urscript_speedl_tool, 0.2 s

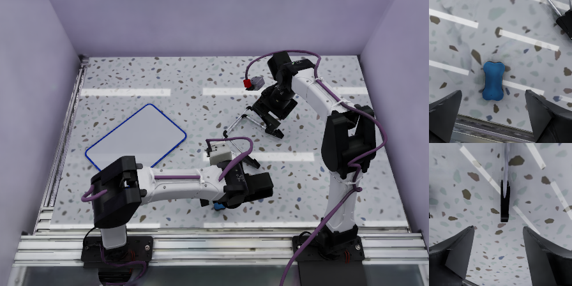R 202 874 567, -19 98 11, 62 4 78, 65. L 18 875 339, -17 79 60, 96 -2 29, 82. Camera 969, 0 87 49, 100 0 0

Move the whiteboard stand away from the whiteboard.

speedl(in_tool([0.000, 0.000, 0.000, -0.01, 0.00, 0.00]), a=5) # right
rq_move(67) # right
speedl(in_tool([0.000, 0.000, 0.000, 0.00, -0.01, -0.01]), a=5) # left
rq_move(18) # left
